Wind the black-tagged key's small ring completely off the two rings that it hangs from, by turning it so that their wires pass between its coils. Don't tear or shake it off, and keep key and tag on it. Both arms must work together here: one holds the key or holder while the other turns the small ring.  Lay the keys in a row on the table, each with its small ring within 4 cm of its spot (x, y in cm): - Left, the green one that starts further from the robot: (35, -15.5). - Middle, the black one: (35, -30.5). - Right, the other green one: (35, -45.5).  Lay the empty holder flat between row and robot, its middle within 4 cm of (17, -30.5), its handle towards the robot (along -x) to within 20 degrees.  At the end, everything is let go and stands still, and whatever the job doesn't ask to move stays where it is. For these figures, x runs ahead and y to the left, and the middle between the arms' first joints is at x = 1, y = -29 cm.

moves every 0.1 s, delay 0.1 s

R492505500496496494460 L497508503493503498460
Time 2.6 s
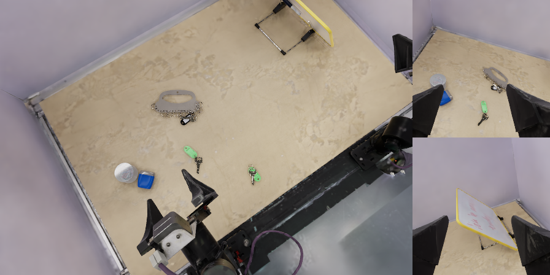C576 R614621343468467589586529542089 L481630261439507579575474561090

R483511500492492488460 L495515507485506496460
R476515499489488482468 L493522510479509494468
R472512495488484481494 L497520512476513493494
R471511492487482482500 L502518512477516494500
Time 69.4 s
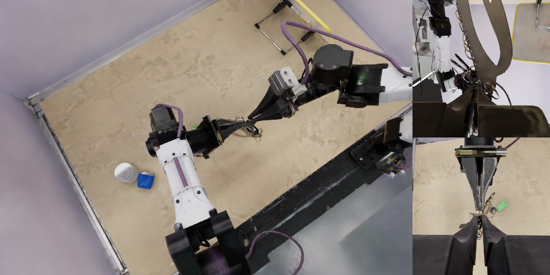C576 R528651302410525465464500593007 L525657300585541533463501593002

R500501500
R499503499
R498504499
R497505498
R497505498
R498504498
R498504499
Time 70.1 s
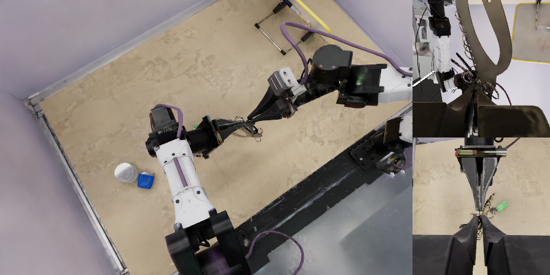C576 R528651302410525465464500593007 L525657300585541534463501593002

R499504499
R499504499
R500503499
R500503500
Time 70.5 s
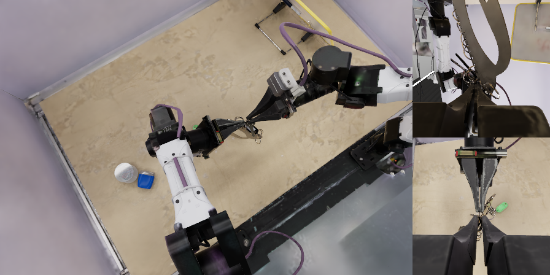C576 R528651302410524465464499593007 L525657300585541534462501593002

R501503500
R501503500
R501503500
R501502500
R501502500
R501502500
R501502500
R501502500
R501502500
R501501499502500492500
R500501499504500485500
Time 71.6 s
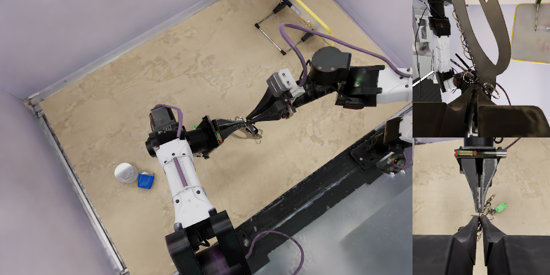C576 R527652301410525465464499593007 L525657300585541534462502593002

R500500499505500483500
R501500499506500484500
R503500499506500488500
R503499499505499490500
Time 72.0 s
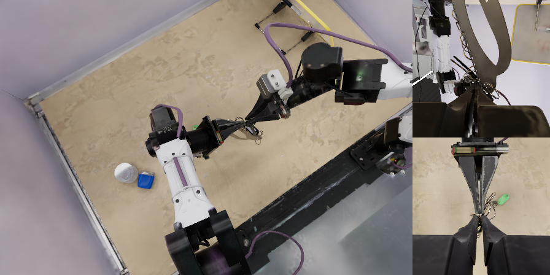C576 R527652301414538467465502594007 L525657300585541533462503593002

R503499499504499494500
R503499499502499497500
R503499499501499501500
R503499499499499503500
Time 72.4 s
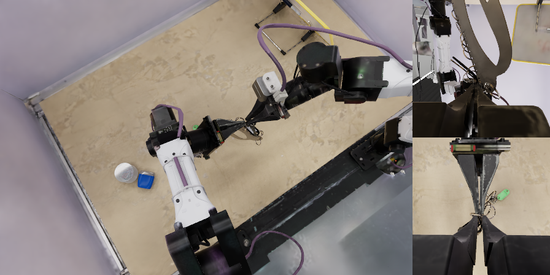C576 R527652301416543468465501594007 L526657300585541533463503593002

R504499499498499506500
R504499499497499508500
R504497499496499510500 L500497501
R504497499494499510500 L500497501
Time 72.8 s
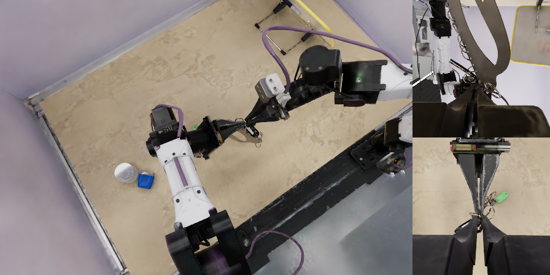C576 R527653301414540468465499594007 L525658300585542533463503593002

R504496497495498507500 L500497501
R504496497495498504500 L500497501
R504495497496498501500 L500497501
R504495498497498501500 L500497501
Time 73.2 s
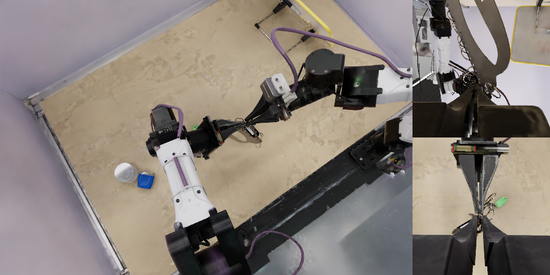C576 R527654301411532468465498594007 L525658300585542533463503593002

R504495498497498501500 L500497501
R504495498498498501500 L500497501
R504495497498498501500 L500497500
R504496497 L500498500
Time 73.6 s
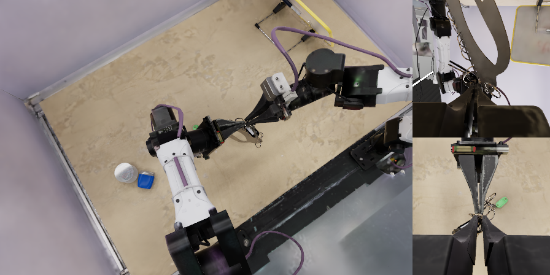C576 R527653301411531467465499594007 L525658300585541533463503593002

R504497497
R503498497
R502499498
L498501500
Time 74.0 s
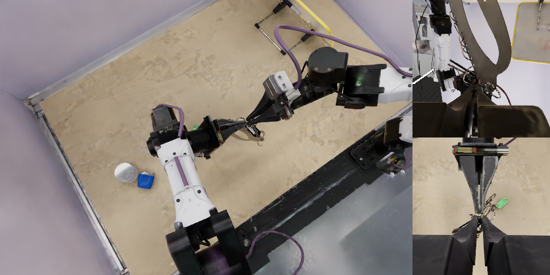C576 R527652301411530466465499594007 L526657300586540533463503593002

L498502500
L498502500
L498502500
L498501500
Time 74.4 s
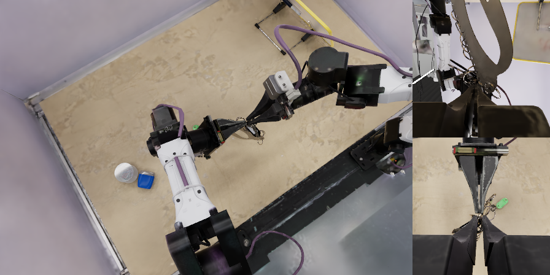C576 R527652301411530466465499594007 L526657300586539533463503593002

L498501500
L498502500
L499501501
L498501501
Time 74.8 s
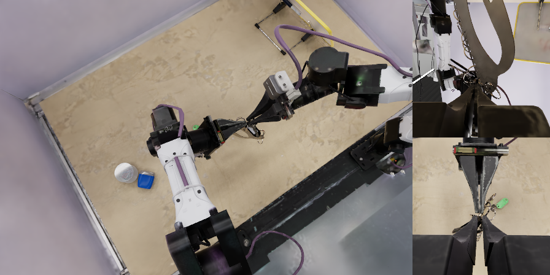C576 R528652301411530466464499593007 L526657299586539533463503593002

L499501501
L499501501
L499501501
R500501500500499499506
R500500500500499499506
R499499500501500497505
R496494501503500495500
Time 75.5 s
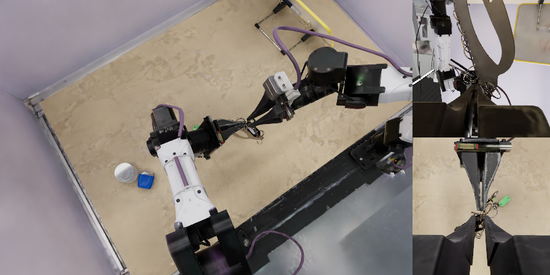C576 R528653301412531465464501593013 L526657299586540532463503593002

R495491501506500490500
R494489501508500485500
R494494501508500488493
R494501501507500492493 L500502500
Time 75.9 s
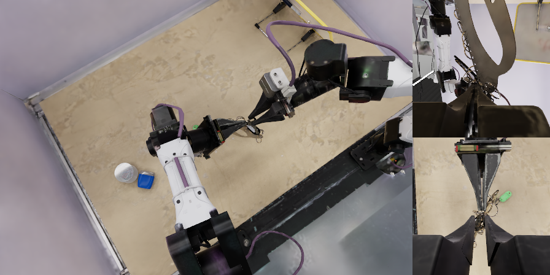C576 R529650301415541466464504593013 L526656300585541533463502593002

R495504501506500497495 L501504499
R495503498504499498500 L501504499
R493500497504499500500 L501504499
R493499497503499500500 L501503499
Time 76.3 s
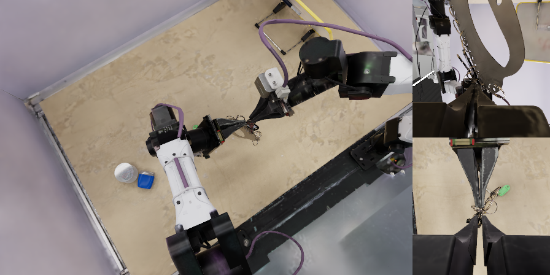C576 R529651302417546468465503594006 L526656300585541533463502593002

R493499497503499501500 L501503499
R493498497502499502500 L501503499
R494497497502499502500 L501502499
R495496497 L502501499
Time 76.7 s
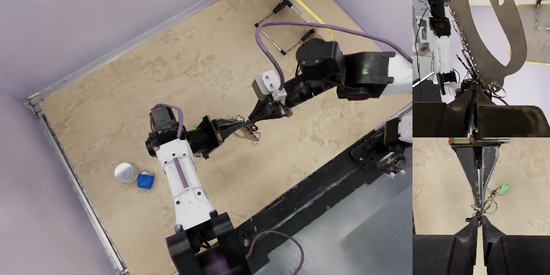C576 R529652302418548469465501594006 L525657300585542533462502593002

R496494498500499503500
R496494498500499503500 L502500500
R496494499500499503500 L502499500
R496494499500499503500 L502499500
R497494499500499503500
R497494499500499503500
R497494499500499503500
R497494499500499503500
R497494499500499503500
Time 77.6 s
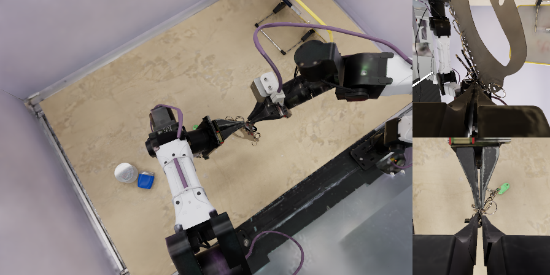C576 R528652301418549469465501594006 L525657299585542533462503593002

R497495499
R498495499
R498496499
hold
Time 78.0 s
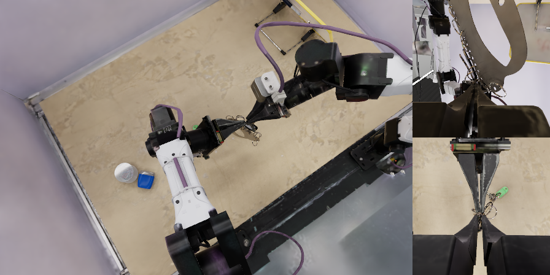C576 R527650301417546469464499593006 L525657300585540534462502593002

R502502500
R503503501 L500502500
R503503501 L500503500
R503503501 L500502500
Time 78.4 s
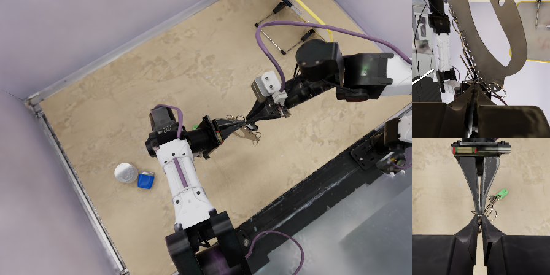C576 R527650301417546468464499593006 L525656300585539534462502593002

R503503501 L500503500
R503503501 L500502499
R503503501 L500502500
R503503501 L500502500
R503503501499500498507 L500502500
R502503501500500497507 L499502500
R502502501501501494505 L499502500
R500502503504502491500 L499502500
R499502503507502486500 L499502500
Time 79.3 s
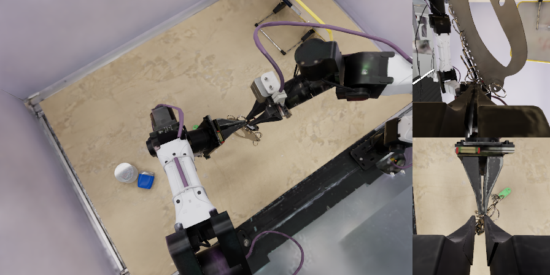C576 R527650300419548466462502593012 L526657300586540533463502593002

R499501504509502483500 L499502500
R500503505509503486493 L499502499
R504510512509505489493
R506517520509507492500
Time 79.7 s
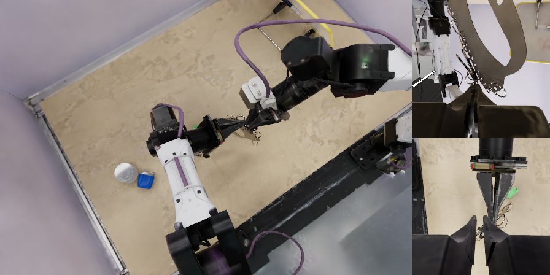C576 R526646295426556463458505591006 L526657300585541534463501593002

R503515522509507495500 L500499498
R498510522509507498500 L500499498
R496507522509507500500 L500499498
R496505521508507500500 L500499498
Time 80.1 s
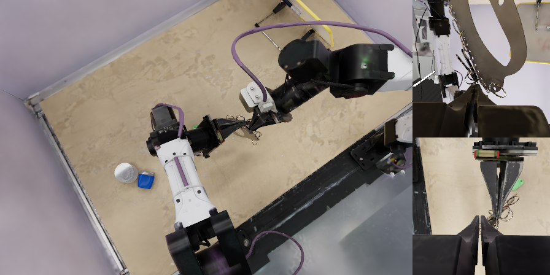C576 R528649296430561464458506591002 L526657300585541534463501593002

R496504518506506501500
R497503514505505501500
R497502510503504501500
R498501507502503501500
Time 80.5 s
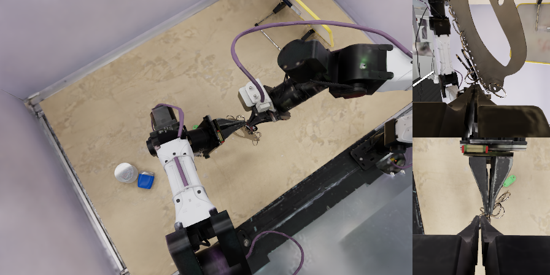C576 R527650299429563469462501592002 L526657300585541533463502593002

R498501504
R499501501
hold
R501502498
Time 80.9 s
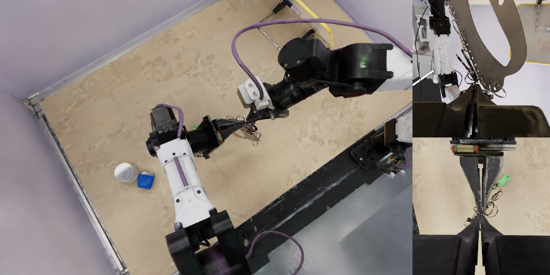C576 R527649300427563472464499593002 L525657300585541533463503593002

R502502498
R502502498
R502501498
R502501498
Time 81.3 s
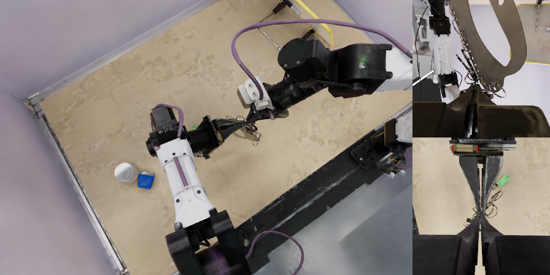C576 R527650300427563472464499593002 L525657300585541533463503593002

R502501498
R502500498
R502500498
R502500498
R502500498
R501500498499499499507
R500501499499499499507
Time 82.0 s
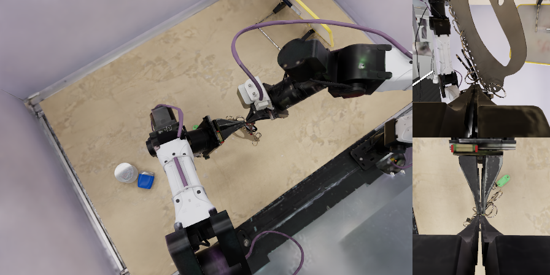C576 R527650300427563472464499593003 L525658300585541533463503593002

R500502499499499499506
R498502500
R498502500
R498502500
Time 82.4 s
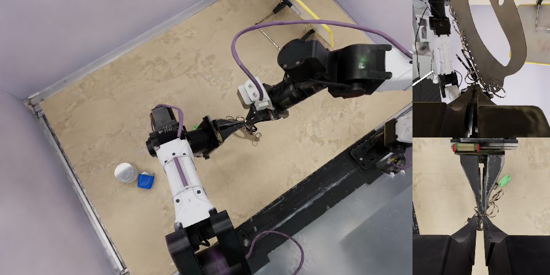C576 R527650300428563472463500593009 L525658300585541533463503593002

R498502500
R498502501
R498502501
R498502500
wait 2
R499497501
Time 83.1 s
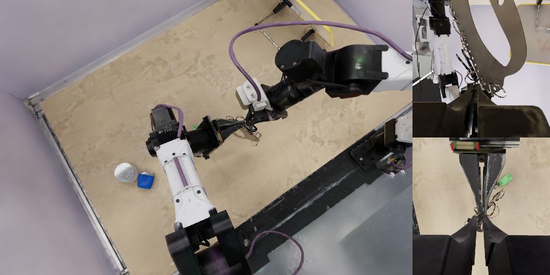C576 R527651300428563471463501593009 L525658300585541533463503593002

R499497500
R499497501
R499497500
R499497500
R499497500
R499497500
R499497500
R499497500
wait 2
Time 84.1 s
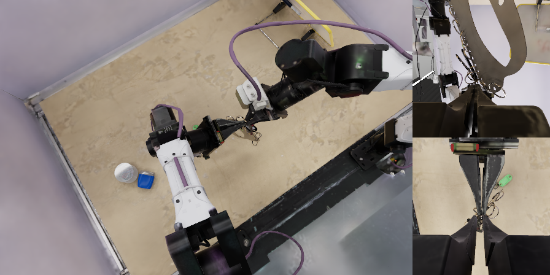C576 R526651300428563471463500593009 L525657300585541533463502593002

hold
hold
R500500501500501500505
R500500501500501500505
R500500502
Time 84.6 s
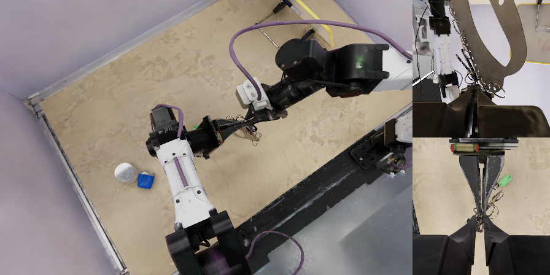C576 R526651300428563471463500593012 L525657300585541533463502593002

R500499503
R500499503500500500492
R500499502500500500492
R500500502500500500495
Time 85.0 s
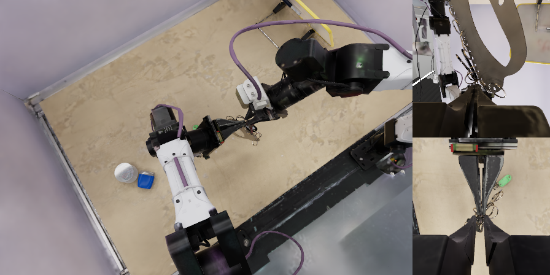C576 R526650300428563471463500593007 L525657300585541533463502593002

hold
hold
hold
hold
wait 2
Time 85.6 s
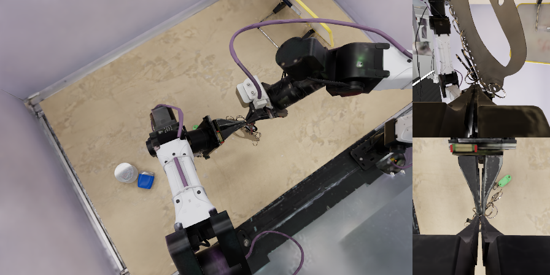C576 R526650300428563471463501593003 L525657300585541533463502593002

hold
R501500501499500505500
R501500501497500510500
R502501501495500514500
R503499502495501516500
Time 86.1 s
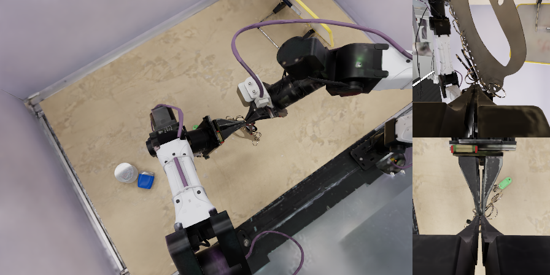C576 R526651300426559469462501592002 L525657300585541533463502593002

R503499502494502515500
R504500502494502514500
R503500502494503512500
R503501502495503511500
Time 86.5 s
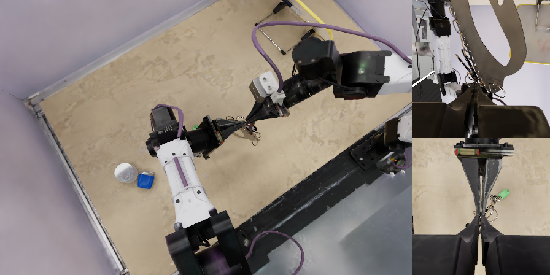C576 R527650301418545465461499592002 L525658300585541533463502593002

R503502502495503509500
R504503502495503509500
R504503502495503508500
R504504502496503507500
